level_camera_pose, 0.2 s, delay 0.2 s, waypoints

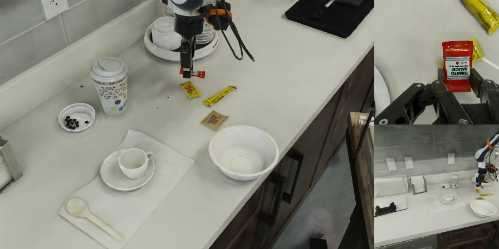R 3 702 926, -2 99 -14, -12 -14 -98, 35. Camera 754, 0 70 71, 100 0 0
R501676481498599486488486402035

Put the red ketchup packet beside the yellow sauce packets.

R501675481498599487487487402025
